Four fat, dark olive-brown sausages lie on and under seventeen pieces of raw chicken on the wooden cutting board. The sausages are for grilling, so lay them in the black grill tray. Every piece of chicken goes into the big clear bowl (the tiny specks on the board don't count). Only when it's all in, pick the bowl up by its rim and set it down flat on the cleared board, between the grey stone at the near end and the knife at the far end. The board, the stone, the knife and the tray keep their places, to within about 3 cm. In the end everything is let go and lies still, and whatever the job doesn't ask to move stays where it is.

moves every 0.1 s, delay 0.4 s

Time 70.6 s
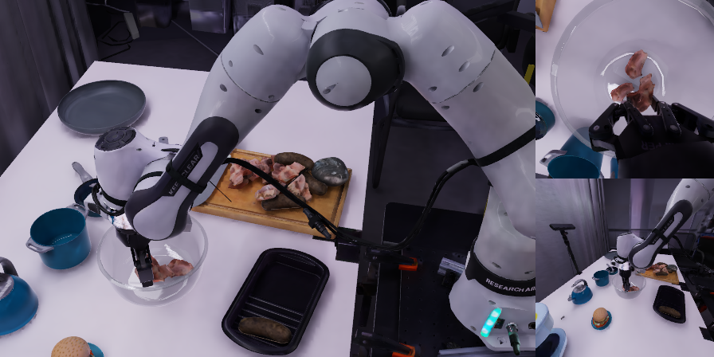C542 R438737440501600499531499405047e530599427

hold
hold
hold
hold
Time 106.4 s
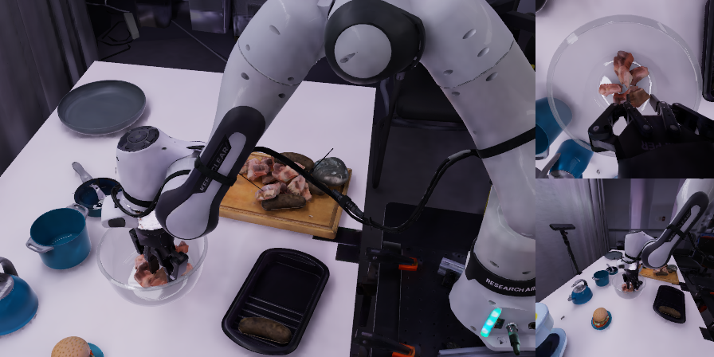C542 R447734438499600500578501438048e536590429

R533443538498514497500
R538461540498514497500
R538475537497514497500
R536484536497514497500
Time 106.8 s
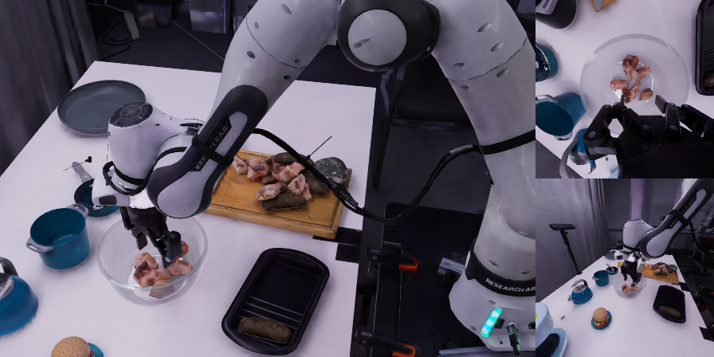C542 R445718443497600502576503435071e541585429

R535487535497514498500
R533487535498514498500
R533486535498514498500
R532485535498514498500
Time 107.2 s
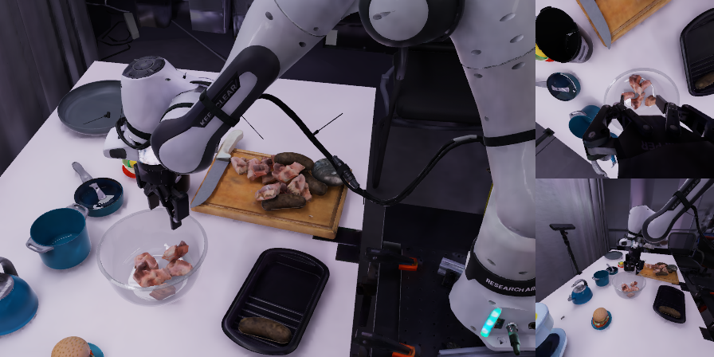C542 R451710458498600502566503425071e547579432

R531485534497514498500
R531486534497514498500
R530486534497514498500
R529486534497514499500
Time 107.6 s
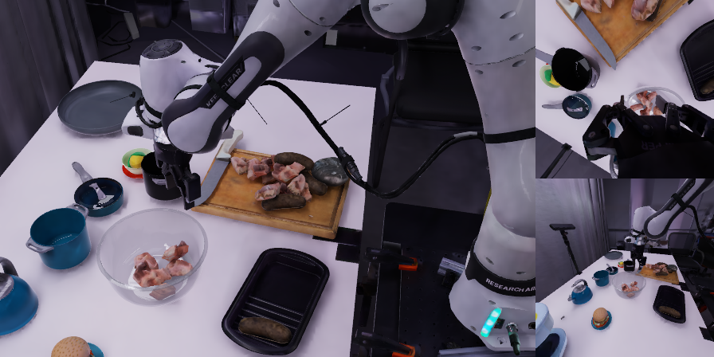C542 R457710472498600503556503417071e550578435

R527485535497514499500
R526485535497514499500
R525485535497514499500
R524486535497514499500
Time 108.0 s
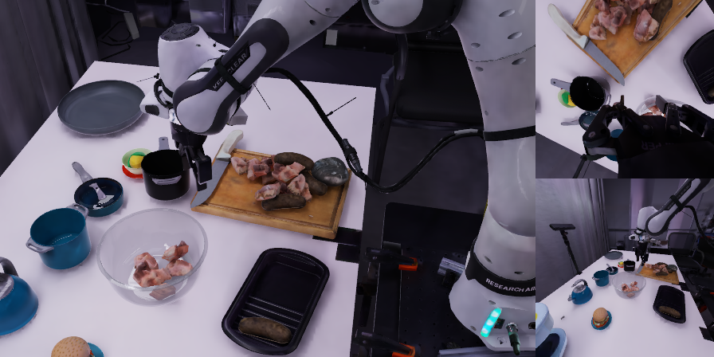C542 R463709485499600503545503411071e552578439

R523487535496514499500
R521489533496513499500
R515491522496510499500
R512494518496509499500
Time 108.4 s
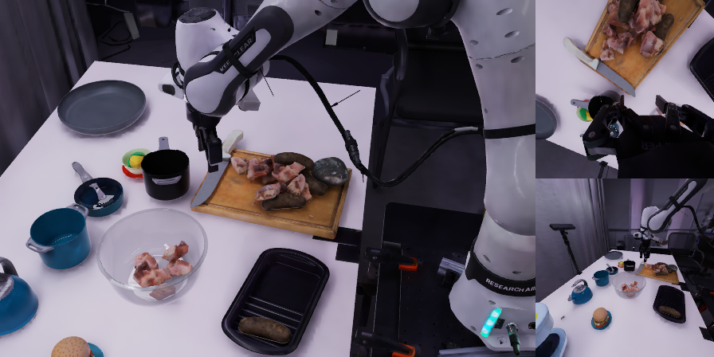C542 R470707499499600504533504406071e554578442

R510495513496508499500
R509495512496508499500
R509495511496507499500
R508495509496506499500
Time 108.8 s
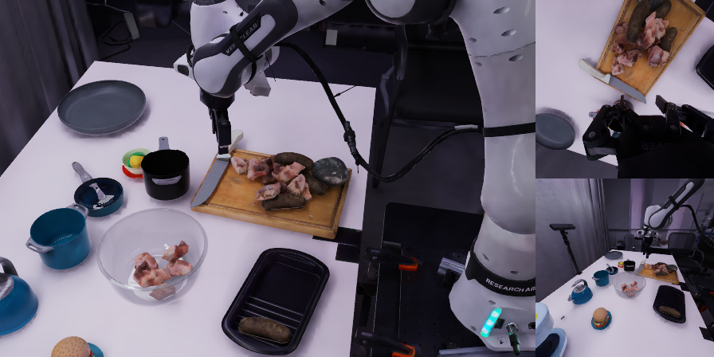C542 R475705510499600504523504403071e555578444

R507495506496505499500
R507495505496505499500
R506495504496505500500
R507495503496505500500
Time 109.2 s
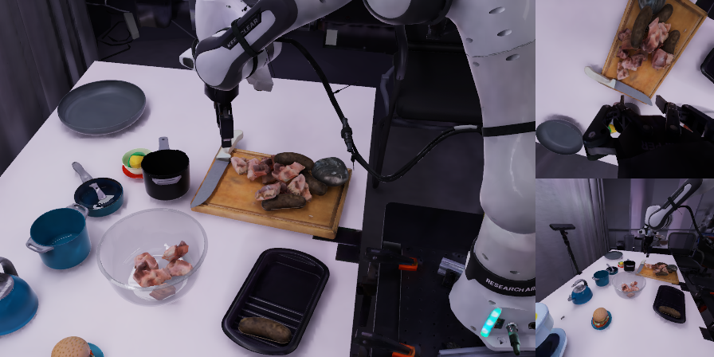C542 R476705515499600504518504402071e555579446

R507495503496505500500
R506495500496504499500
R504495497496503499500
R503495495496502499500
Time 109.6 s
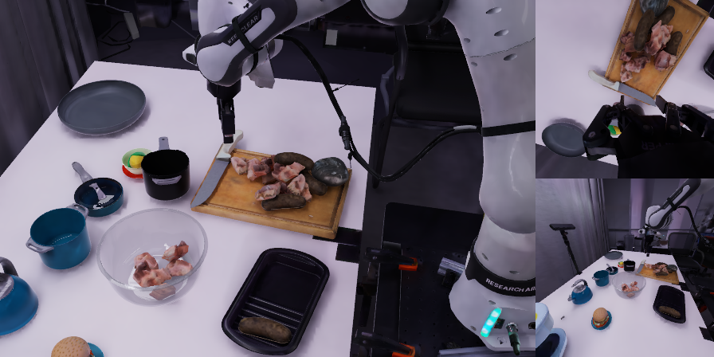C542 R477705518499600504515504401071e555580447

R503496494496502499500
R503496494496502500500
R503496495497501500500
R502496497
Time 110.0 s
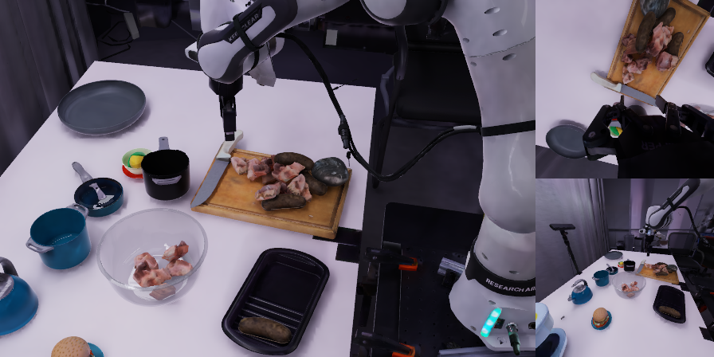C542 R478705520500600504513504401071e555580448

R502497497
R501497497
R500497497
R501497498
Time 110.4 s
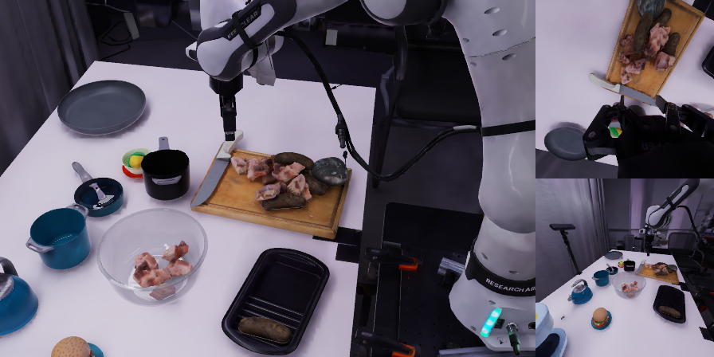C542 R479704519500600501511501401071e555581448

R501497498
R502498499
R502499499
R502500499
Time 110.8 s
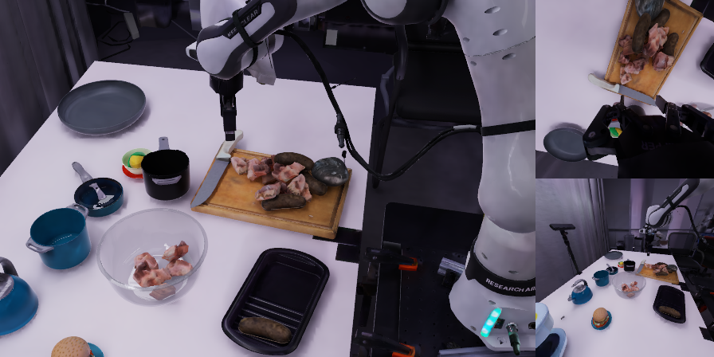C542 R478704518500600500511500401071e556580448

R502501499
R502501498
R502501499
hold
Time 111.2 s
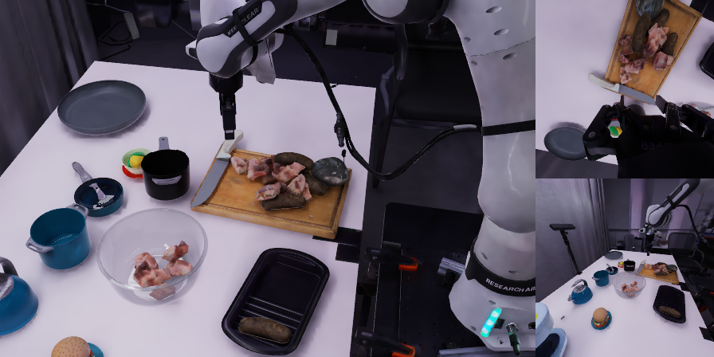C542 R478703518500600501511501401071e556580448

hold
hold
hold
hold
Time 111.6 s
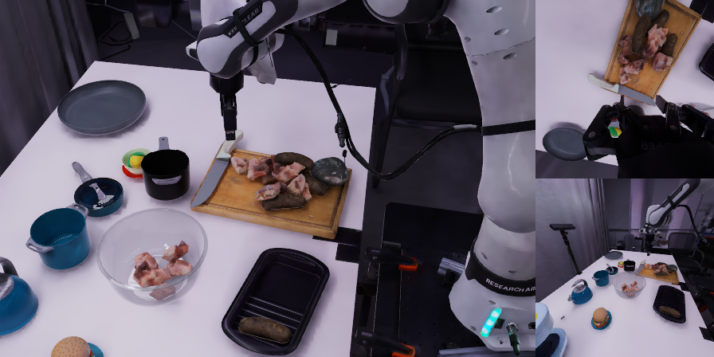C542 R479704518500600500512500401071e556580448

R504511510500502500500
R509522519500504500500
R508522518500504500500
R507533522501504501500
R504540524501504501500
R501538521501504501500
R499544518501504500500
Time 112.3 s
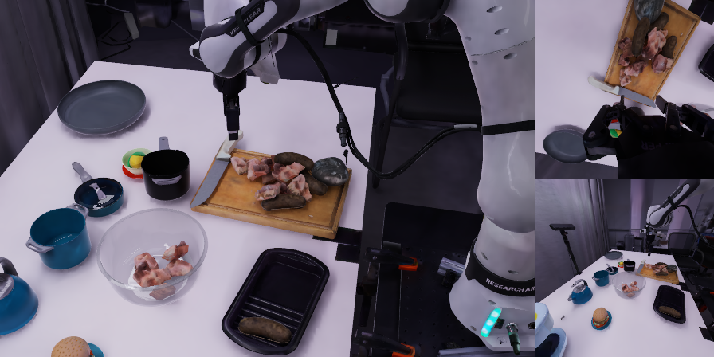C542 R482706520501600499509499400071e556581449

R496548516501505500500
R493542514502504500500
R492546513502504500500
R491549513502504500500
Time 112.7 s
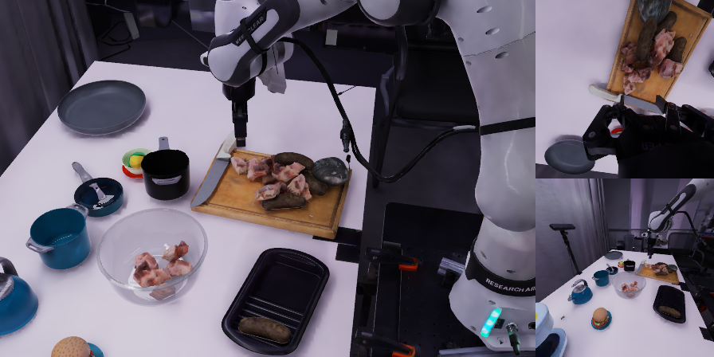C542 R485715523500600499505499400071e555585453

R491541512502504500500
R491537512502503500500
R491534512502503500500
R491527511502503501500
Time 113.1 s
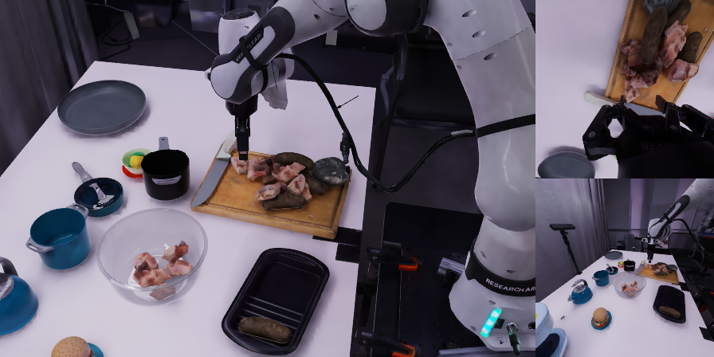C542 R486726524500600498504498400071e552590456

R492523511502503501500
R492516510502503500500
R492512509502503500500
R492509509502502500500
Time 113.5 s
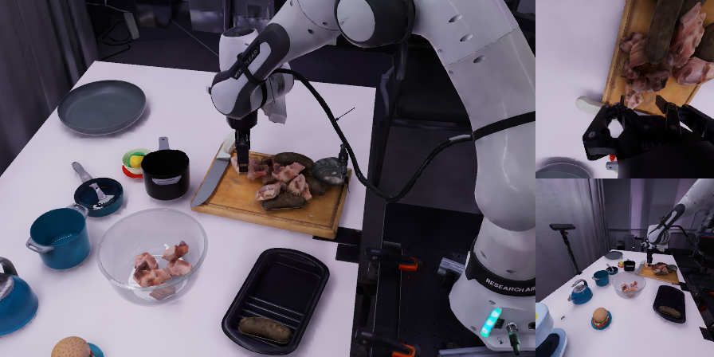C542 R486734524500600498503498400071e550595459

R493508508502502500500
R493508508502502500460
R493509508502502500460
R494508507502502500460
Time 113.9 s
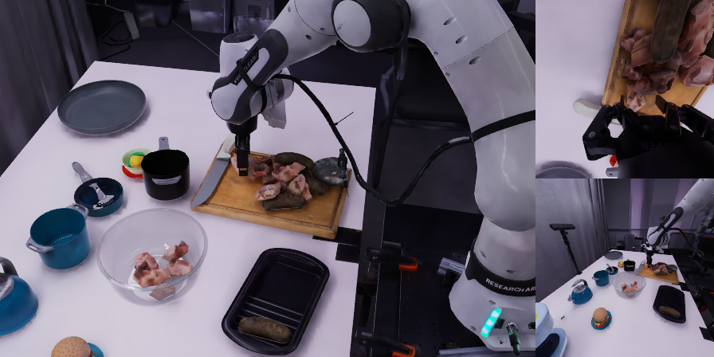C542 R485736525500600498503498400071e549598460

R496507505502502500460
R498505503501501500460
R499506502501501499460
R499506502501500499460
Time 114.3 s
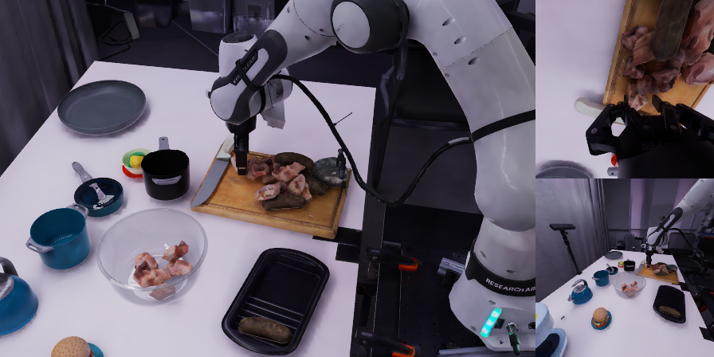C542 R484737526499600499502499400049e549598460

R499506502501500499460
R500506502
R500506501
R500506501
